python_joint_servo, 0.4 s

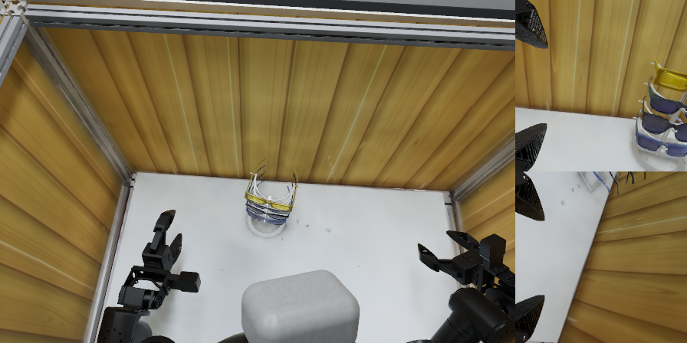R joints 4 -7 -46 -129 32 47 93, 373 -435 221, 73 33 -59, 40 -92 -2, 92. L joints 37 17 18 -136 -55 -7 -31, 407 276 218, 90 -22 -38, -41 -7 -91, 92. Camera 41 60 1270, 45 -1 -89, 2 -100 1
right.servo_j([0.075, -0.117, -0.803, -2.247, 0.551, 0.813, 1.624])
right.gripper.move(0.092)
left.servo_j([0.651, 0.288, 0.322, -2.381, -0.966, -0.120, -0.546])
left.gripper.move(0.092)

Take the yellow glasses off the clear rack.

left.servo_j([0.801, 0.309, 0.330, -2.385, -1.058, -0.406, -0.431])
